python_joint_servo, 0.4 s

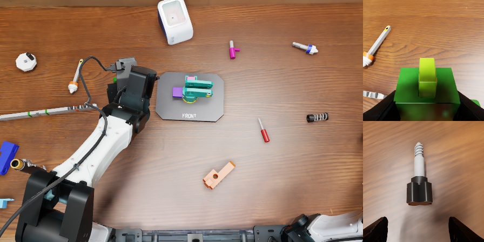R joints -51 100 55 -12 -15 -21, 297 -545 62, 54 -26 -80, -44 -90 0, 56. L joints -19 94 55 -14 -32 -19, 408 196 117, 66 32 -68, 24 -95 -21, 46. Camera 49 44 896, 31 -1 -95, -2 -100 0
right.servo_j([-0.895, 1.750, 0.956, -0.203, -0.260, -0.362])
right.gripper.move(0.056)
left.servo_j([-0.334, 1.636, 0.966, -0.247, -0.557, -0.324])
left.gripper.move(0.046)

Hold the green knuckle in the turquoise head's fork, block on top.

right.gripper.move(0.058)
left.servo_j([-0.397, 1.713, 0.673, 0.363, -0.790, -0.371])
left.gripper.move(0.000)
